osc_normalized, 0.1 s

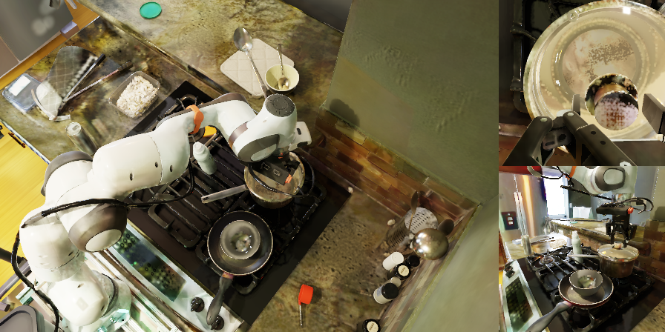R 609 -190 195, 1 -1 -100, -15 99 -1, 64. Camera 153 -486 1297, 34 30 -89, 64 -77 -1

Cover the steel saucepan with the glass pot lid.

[0.001, 0.000, 0.076, 0.000, 0.000, 0.000, -0.49]
